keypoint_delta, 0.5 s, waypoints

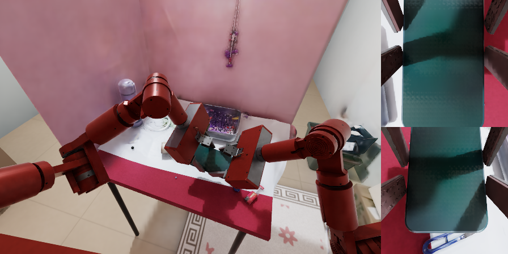R 91 469 367, -49 74 45, 42 -25 87, 85. L 54 467 384, 42 90 7, -41 26 -88, 85. Base. Head 8 41. Camera 575, 0 66 75, 100 0 0

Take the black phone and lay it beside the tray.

R500500500517490536483510464 L500500500496502491503498506 B500500500 E500499
